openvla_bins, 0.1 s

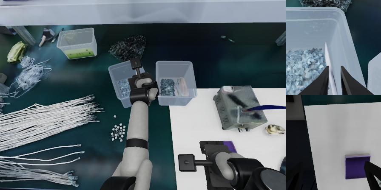R 207 232 458, 2 54 84, 4 -84 54, 89. L -13 -86 700, -7 -39 92, 97 -24 -3, 17. Camera 669, -3 -49 -87

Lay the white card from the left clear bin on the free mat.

128 128 128 128 128 128 253 126 129 128 127 126 127 23
